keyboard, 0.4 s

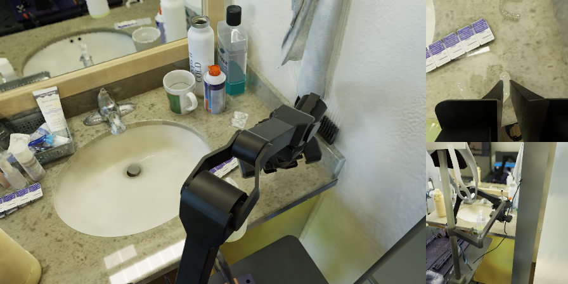R 142 668 475, -4 94 35, 97 -4 24, 6. Camera 725, -1 77 64, 100 1 0

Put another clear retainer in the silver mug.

> a63 r41 w73 i7 q21 l12 x6
